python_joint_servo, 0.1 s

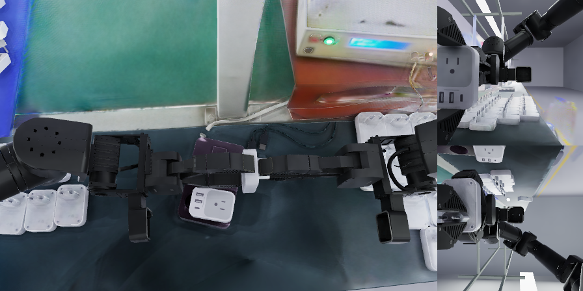R joints -78 -68 111 -101 50 -41 -45, 318 -79 196, 0 100 0, 0 0 100, 14. L joints 115 126 86 -104 -38 -32 22, 320 -58 177, 1 -100 0, 0 0 -100, 83. Camera 168 3 757, 32 -1 -95, -3 -100 0
right.servo_j([-1.357, -1.194, 1.942, -1.755, 0.873, -0.722, -0.793])
right.gripper.move(0.014)
left.servo_j([2.004, 2.207, 1.508, -1.823, -0.671, -0.550, 0.389])
left.gripper.move(0.083)

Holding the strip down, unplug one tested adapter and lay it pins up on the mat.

right.gripper.move(0.000)
left.gripper.move(0.102)
